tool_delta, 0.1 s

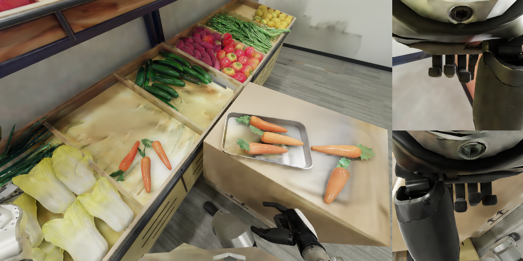R 198 566 50, -75 48 45, 63 33 70, 90, tips -28 56 190, -27 164 197, -32 92 126, -46 99 117, -68 102 119. L -492 217 167, -6 -40 91, 81 52 28, 98, tips -66 -52 184, -68 -166 189, -57 -90 120, -69 -97 107, -91 -102 104. Camera 830, -3 81 58, 100 4 0

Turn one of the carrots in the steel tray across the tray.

R514496496503495491495t500501500i500499500 L507516512489500508492i500502500
